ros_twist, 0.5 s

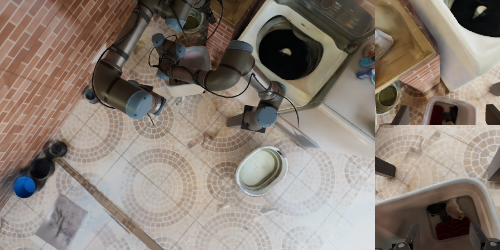R 227 212 701, -28 -25 -93, -10 97 -23, 62. L 435 28 1126, 23 -40 -89, -84 -54 3, 88. Camera -168 33 2199, 3 0 -100, 19 -98 0

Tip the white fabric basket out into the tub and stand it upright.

right_twist: {linear: {x: 0.007, y: 0.132, z: -0.129}, angular: {x: 0.34, y: 0.20, z: 0.39}}
right_gripper: {position: 0.062}
left_twist: {linear: {x: 0.000, y: 0.000, z: 0.000}, angular: {x: 0.00, y: 0.00, z: 0.00}}
left_gripper: {position: 0.088}
